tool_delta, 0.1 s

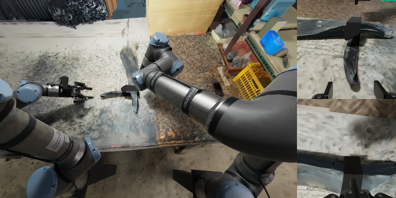R -49 644 442, -32 95 -7, 17 -1 -99, 0. L -369 690 394, 82 53 20, 24 -1 -97, 65. Camera 761, 0 89 45, 100 0 0

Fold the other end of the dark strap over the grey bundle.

R514501513501484500499 L500500500500500500501
